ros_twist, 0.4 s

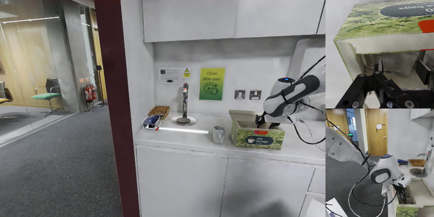R 450 -394 102, 23 -30 -93, 80 60 1, 59. Camera 143 636 535, 75 -58 -31, -62 -78 -2

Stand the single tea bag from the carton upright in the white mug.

twist: {linear: {x: -0.001, y: 0.003, z: -0.044}, angular: {x: 0.01, y: 0.01, z: 0.00}}
gripper: {position: 0.073}
